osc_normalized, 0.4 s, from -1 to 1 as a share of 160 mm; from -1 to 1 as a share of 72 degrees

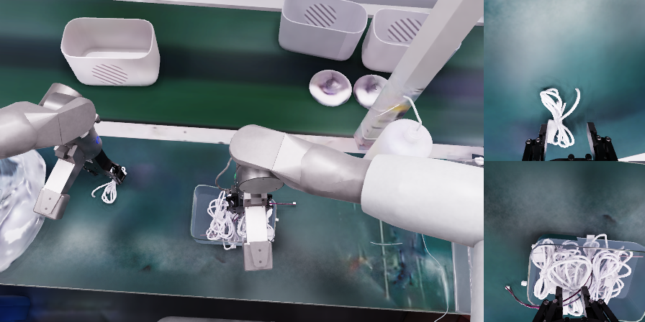R 404 -17 64, 0 0 -100, -9 100 0, 23. L 476 296 29, 0 0 -100, 29 96 0, 51. Camera 160 10 868, 40 -1 -91, 6 -100 3

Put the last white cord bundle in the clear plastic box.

[0.002, 0.001, -0.018, 0.000, 0.000, 0.000, 0.64, 0.000, 0.000, -0.035, 0.000, 0.000, 0.000, -0.45]
